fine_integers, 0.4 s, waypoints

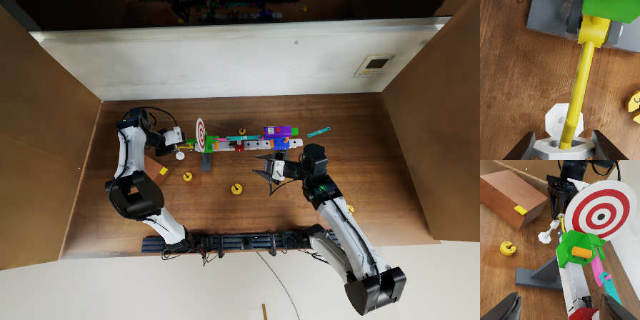R 253 -37 292, 31 93 -22, 86 -17 47, 44. L 390 297 147, 14 -36 -92, -97 -25 -4, 32. Camera 40 22 909, 35 0 -94, -3 -100 -1
25330,-3735,29159,-13765,-16574,-15989,4442,38953,29713,14686,22808,-17785,4965,3175

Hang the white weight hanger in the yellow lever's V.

25322,-3731,29162,-13763,-16574,-15987,4528,38958,29410,14714,22743,-17680,5119,1940
